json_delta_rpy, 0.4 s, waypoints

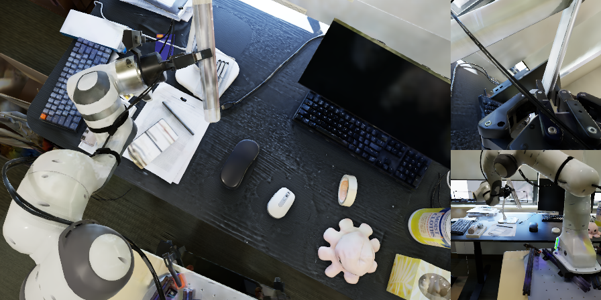R 674 282 301, 60 -80 9, -46 -25 85, 14. Camera 324 84 1044, 19 8 -98, 38 -93 -1

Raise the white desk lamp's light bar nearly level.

{"arm": {"position": {"x": -10.4, "y": 5.9, "z": -14.7}, "rotation": {"roll": -0.5, "pitch": 3.0, "yaw": -3.1}, "grip": 0.00}}
